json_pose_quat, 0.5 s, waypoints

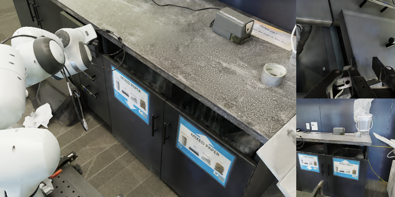R 672 623 -71, 68 48 -55, -45 87 20, 32. Camera -28 -452 752, 51 50 -70, 70 -72 0
{"arm": {"position": [0.672, 0.623, -0.071], "rotation": [0.428, -0.163, 0.867, 0.198], "gripper": 0.032}}

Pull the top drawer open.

{"arm": {"position": [0.661, 0.630, -0.074], "rotation": [0.426, -0.174, 0.863, 0.208]}}
